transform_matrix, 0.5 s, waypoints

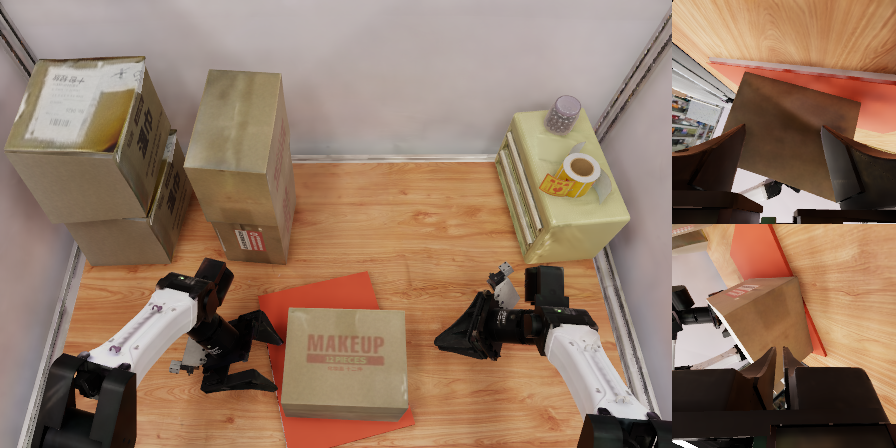R 274 -189 113, 25 74 -62, -32 -54 -78, 9. L 239 120 79, -28 -47 -84, 96 -4 -29, 87. Camera -6 -5 1027, 49 1 -87, 0 -100 -1
right matrix: 0.914 -0.317 0.252 0.274 -0.393 -0.545 0.741 -0.189 -0.098 -0.777 -0.622 0.113; gripper: 0.009
left matrix: -0.101 0.955 -0.278 0.239 0.884 -0.042 -0.466 0.120 -0.457 -0.293 -0.840 0.079; gripper: 0.087

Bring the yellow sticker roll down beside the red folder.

right matrix: 0.917 -0.210 0.338 0.310 -0.382 -0.703 0.600 -0.244 0.112 -0.679 -0.725 0.145; gripper: 0.015
left matrix: -0.140 0.938 -0.317 0.228 0.891 -0.021 -0.453 0.127 -0.432 -0.346 -0.833 0.080; gripper: 0.088
